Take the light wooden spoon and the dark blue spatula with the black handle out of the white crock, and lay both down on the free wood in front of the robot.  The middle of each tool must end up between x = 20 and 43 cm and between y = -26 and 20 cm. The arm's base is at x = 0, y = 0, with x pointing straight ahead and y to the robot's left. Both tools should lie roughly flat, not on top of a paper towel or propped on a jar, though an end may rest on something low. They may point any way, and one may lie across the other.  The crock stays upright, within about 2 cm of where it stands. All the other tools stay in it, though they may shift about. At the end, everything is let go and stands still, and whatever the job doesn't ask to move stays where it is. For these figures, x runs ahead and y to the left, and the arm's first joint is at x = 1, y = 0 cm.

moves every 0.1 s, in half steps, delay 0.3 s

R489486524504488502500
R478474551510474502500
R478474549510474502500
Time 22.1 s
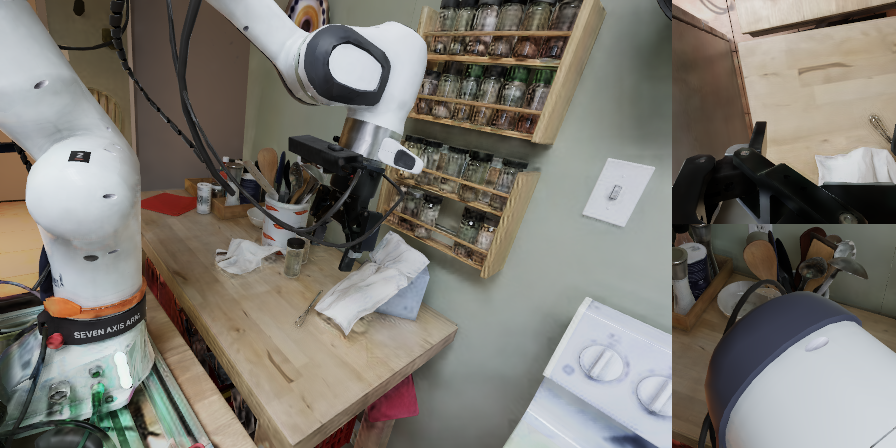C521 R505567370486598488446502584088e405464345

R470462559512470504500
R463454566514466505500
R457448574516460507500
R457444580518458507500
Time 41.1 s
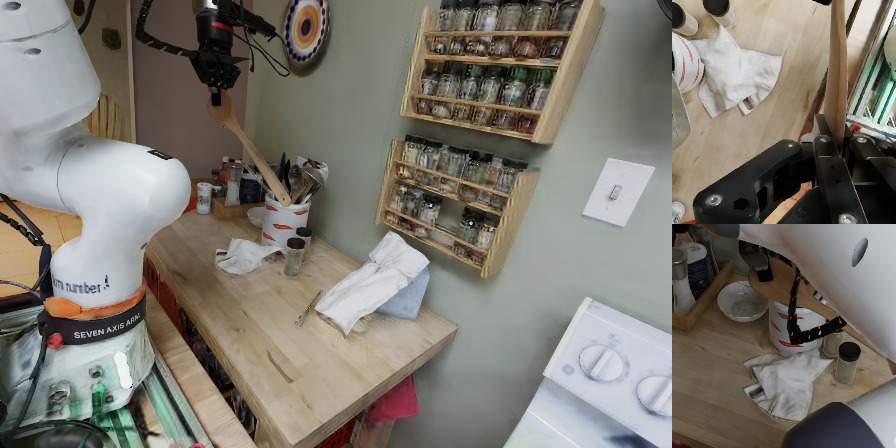C521 R433520446515597483456491411007e419463340

R528560451494502488493
R530564453494502488493
R536574449493502486493
R530556457496504490493
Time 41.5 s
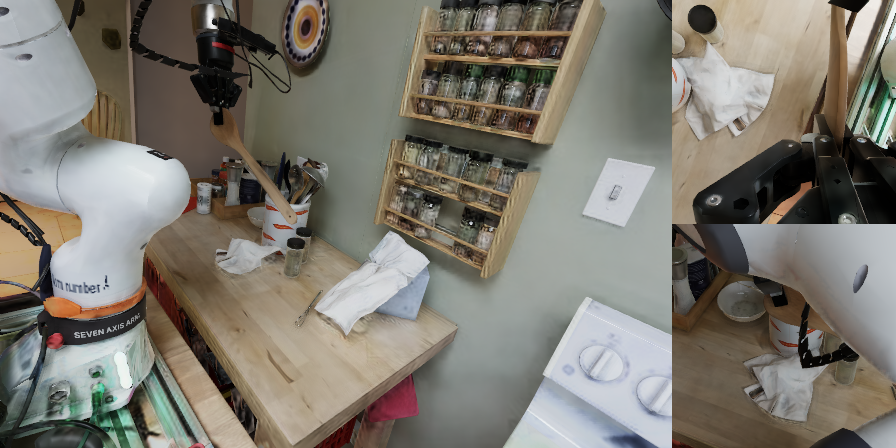C521 R437530441519596479455489411007e418464336

R530558455496504488493
R534562453494504488493
R538572448493504486493
R530556457496504490493
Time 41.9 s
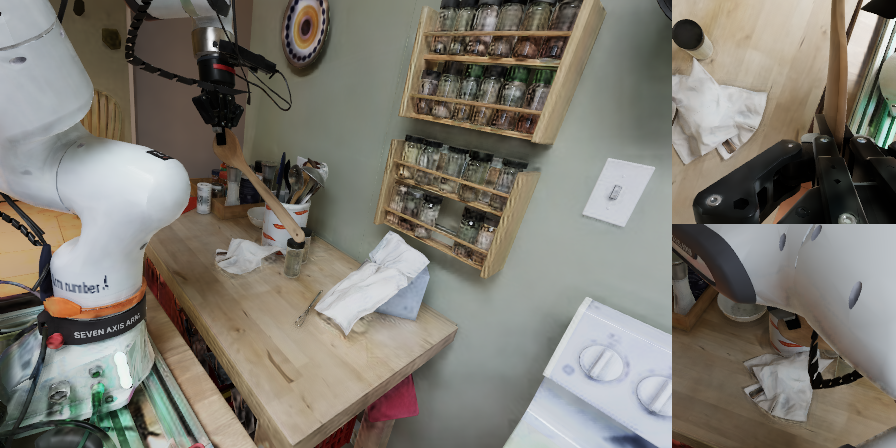C521 R441540436523594475455487412007e418465334

R532558455494504490493
R534560453494504488493
R538570448493504486493
R532556457496502488493
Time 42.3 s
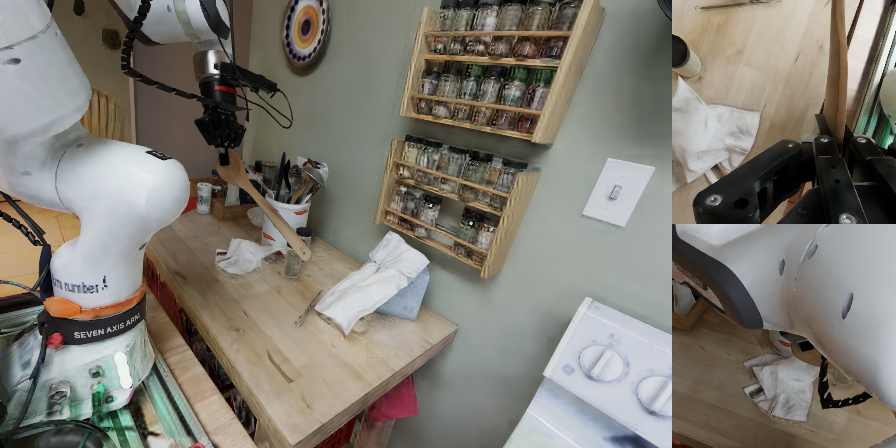C521 R445549431526592471454485412007e417465334

R532558457494502490493
R534560455494504488493
R540570450494504488493
R534554459494504490493
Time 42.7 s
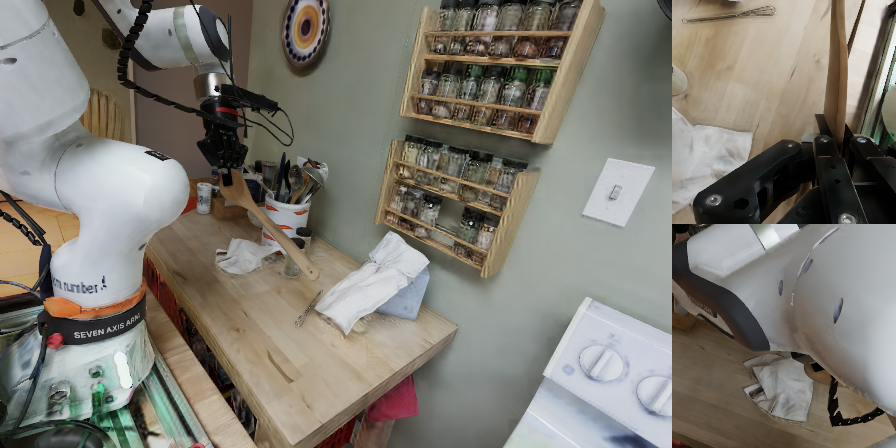C521 R448559426530590467454484413007e417465334

R534560459494504490493
R536564459492504488493
R540574454490504488493
R533558463492504490493
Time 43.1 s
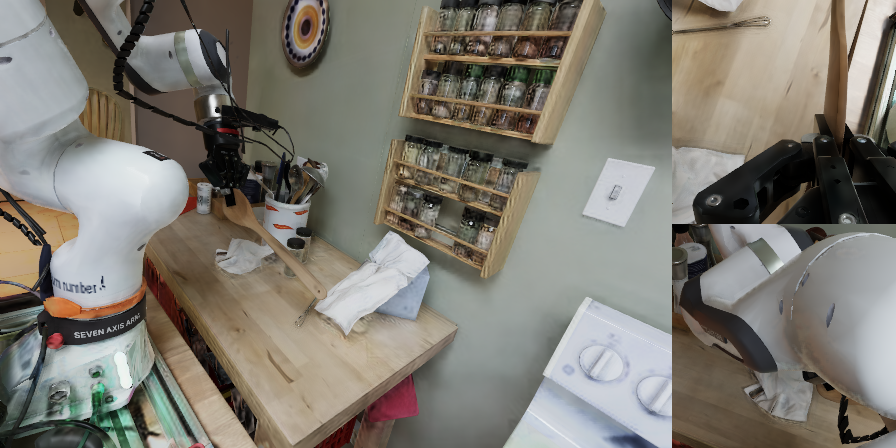C521 R452568420534587464453483413007e416465334

R533562463492506490493
R534566461492506490493
R540576456490506488493
R540584452490504488493
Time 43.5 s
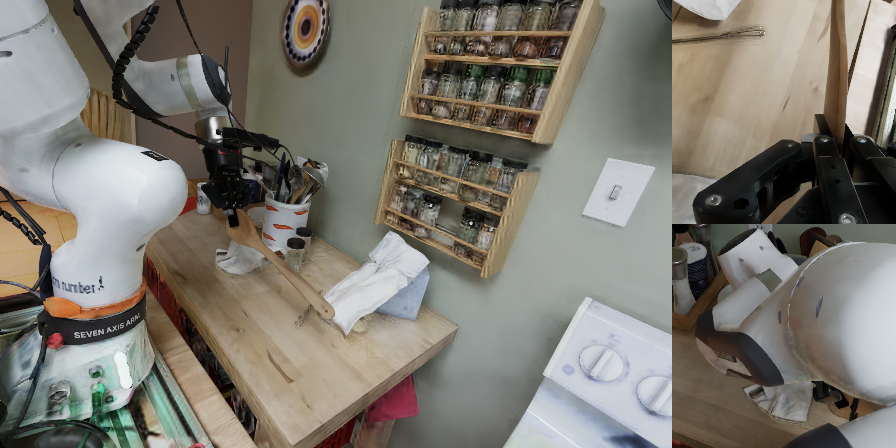C521 R456578415537584461453481414007e416464337

R540588452490504490493
R536584457490506490493
R534586459490506492493
R531588465492506492493
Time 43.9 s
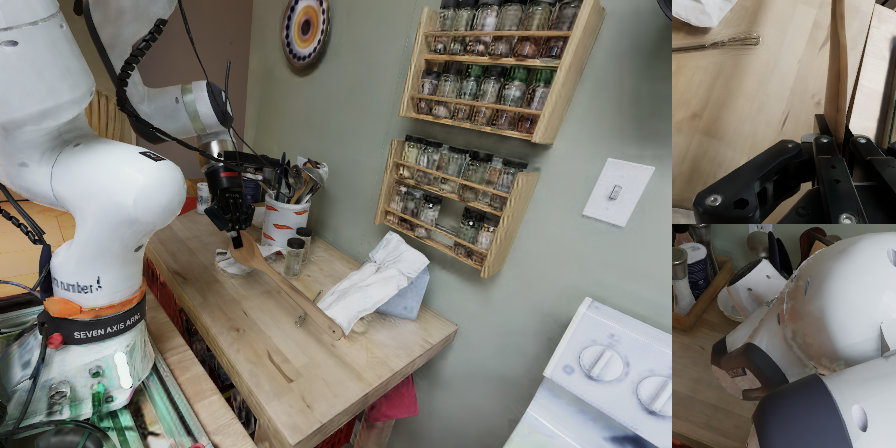C521 R461589411541581458452481415007e417462344

R527580469494506494493
R521574473494506496493
R517564479496506498492
R515554483496504498493
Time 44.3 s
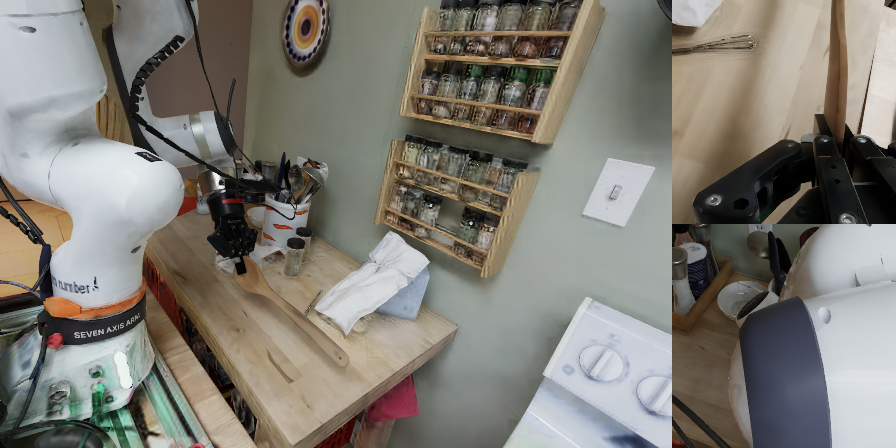C521 R464601406543578456451480415007e419461356

R516544487
R516530489
R516524493
R516520495
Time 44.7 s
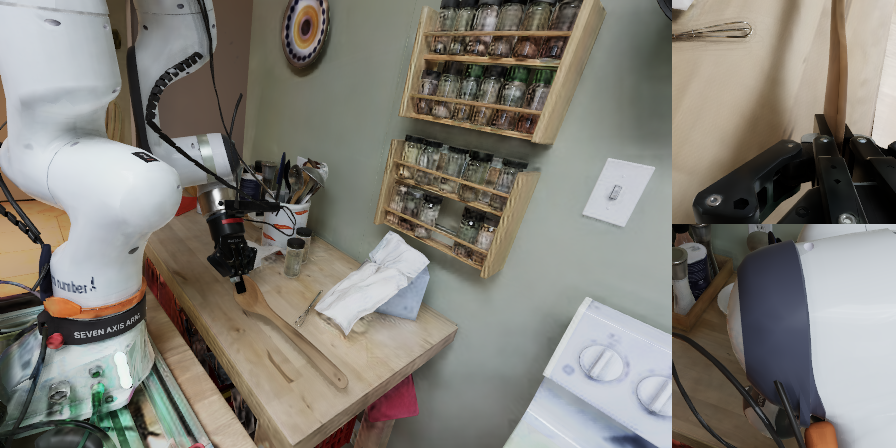C521 R465611404544578455451479416007e423461368

R516520495
R514520493
R514520493
R514520493
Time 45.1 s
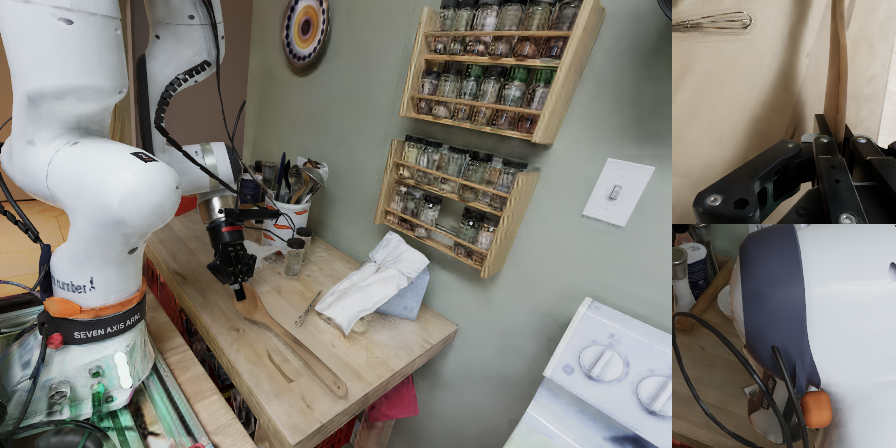C521 R466615403544577454451478416007e425462373

R514514493500506498529
R514510493500506498528
R514504495500504498527
R512502496500504498518
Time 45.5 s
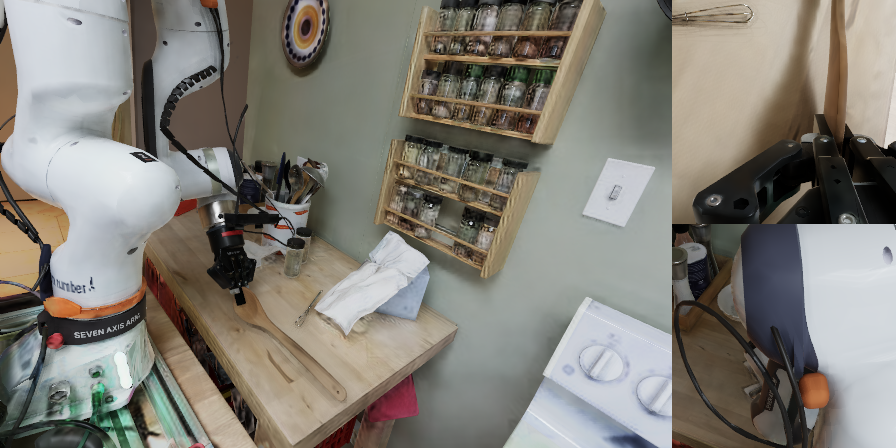C521 R466617403544577454451478416008e427463376

R512502496500504498510
R512502494
R510502494
R506500496
